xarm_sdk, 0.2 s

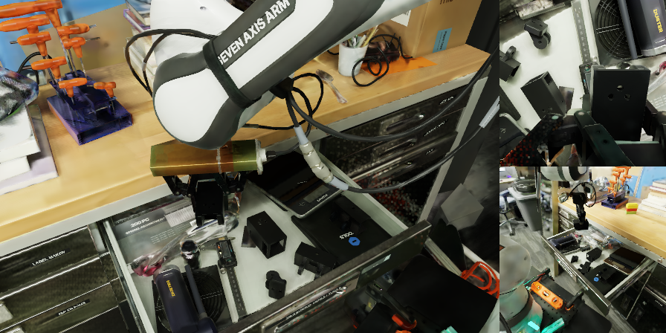R 459 97 366, -4 -2 -100, 64 77 -4, 45. Camera 72 370 842, 56 -52 -64, -69 -73 0
arm.set_servo_cartesian([458.7, 96.6, 366.3, -178.0, -1.0, 140.0])
arm.set_gripper_position(447)

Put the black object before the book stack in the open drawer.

arm.set_servo_cartesian([427.9, 105.6, 345.6, -179.9, 0.1, 146.5])
arm.set_gripper_position(45)
